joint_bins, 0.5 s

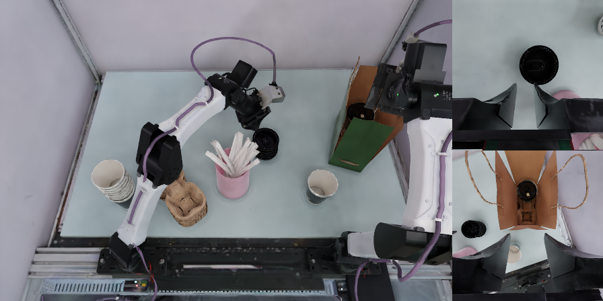R joints -7 78 102 -68 8 7, 311 -366 355, 69 -24 -68, -32 -95 0, 60. L joints -36 136 128 -53 23 33, 414 -63 132, 13 -60 -79, -97 -24 2, 30. Camera -171 7 957, 50 3 -86, 1 -100 -3

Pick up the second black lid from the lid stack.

128 128 128 128 128 128 181 129 128 126 129 129 128 93
